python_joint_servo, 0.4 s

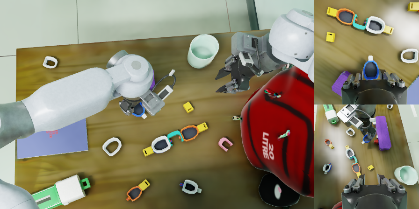R joints -102 -50 62 101 73 -23 -53, 451 -142 238, 3 38 -93, 100 -9 0, 34. L joints -32 -60 80 -95 -2 13 69, 460 76 61, 3 2 -100, -62 78 0, 42. Camera 121 43 1229, 28 -2 -96, -9 -100 0
right.servo_j([-1.776, -0.877, 1.078, 1.768, 1.277, -0.396, -0.921])
right.gripper.move(0.034)
left.servo_j([-0.563, -1.039, 1.404, -1.651, -0.039, 0.226, 1.212])
left.gripper.move(0.042)

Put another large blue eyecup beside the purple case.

right.gripper.move(0.035)
left.servo_j([-0.490, -1.183, 1.417, -1.597, -0.046, 0.322, 1.159])
left.gripper.move(0.000)
